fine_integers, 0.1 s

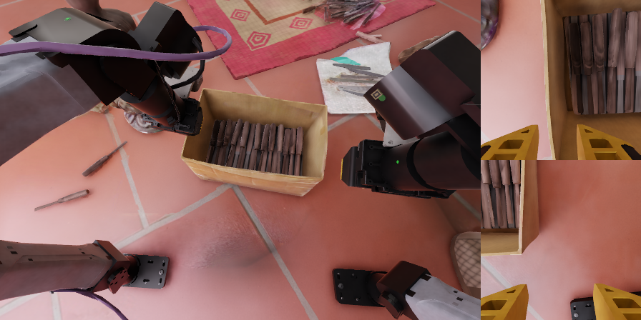R 191 -195 240, 29 -4 -96, -10 -99 1, 42. L 306 149 206, 34 -1 -94, -17 -98 -5, 24. Camera 57 1 559, 42 6 -90, 6 -100 -4
19081,-19472,24028,30730,-1575,4604,4230,30584,14946,20614,-30641,2733,-5356,2435

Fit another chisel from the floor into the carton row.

19070,-19458,24038,30732,-1575,4605,4344,29336,17404,20977,-31064,4495,-5863,2554
